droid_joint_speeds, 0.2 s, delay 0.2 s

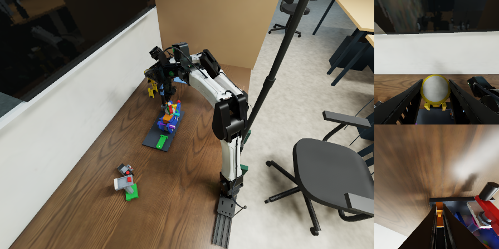R joints 3 140 122 -72 -15 94, 475 -183 44, -1 24 -97, -100 1 2, 11. L joints -44 111 109 -19 -42 -14, 476 -50 353, 96 1 -26, 0 -100 -3, 45. Camera 117 508 782, 19 -59 -79, -95 -31 0

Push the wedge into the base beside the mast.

[0.00, 0.00, 0.00, 0.00, 0.00, -0.01, 1.00, 0.00, 0.00, 0.00, 0.00, 0.00, 0.00, 0.65]
